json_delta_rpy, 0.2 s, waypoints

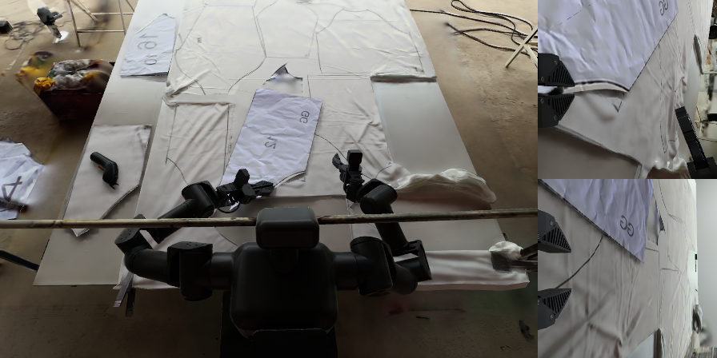R 555 -291 82, 88 1 -47, 1 -100 0, 43. L 436 27 29, 44 -74 -51, -85 -52 2, 9. Camera -194 37 1166, 51 0 -86, -1 -100 0

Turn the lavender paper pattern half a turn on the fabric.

{"right": {"position": {"x": -0.2, "y": 0.3, "z": -0.2}, "rotation": {"roll": 0.0, "pitch": 0.0, "yaw": 0.1}, "grip": 0.41}, "left": {"position": {"x": 7.1, "y": 34.1, "z": 6.5}, "rotation": {"roll": 0.0, "pitch": -1.0, "yaw": -7.5}, "grip": 0.00}}
